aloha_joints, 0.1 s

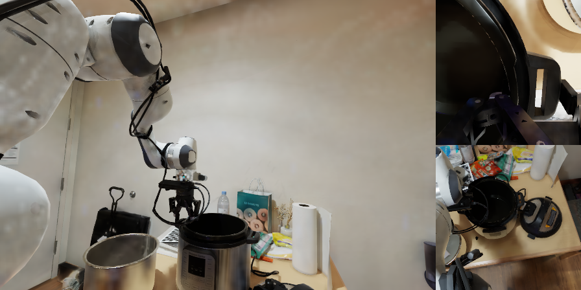R joints 11 21 -2 -111 1 132 8, 610 99 218, 0 0 -100, -2 100 0, 56. Camera -31 -299 487, 92 38 8, 37 -93 4
[0.196, 0.364, -0.035, -1.937, 0.021, 2.311, 0.143, 0.64]

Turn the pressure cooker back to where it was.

[0.196, 0.364, -0.035, -1.937, 0.021, 2.311, 0.143, 0.26]
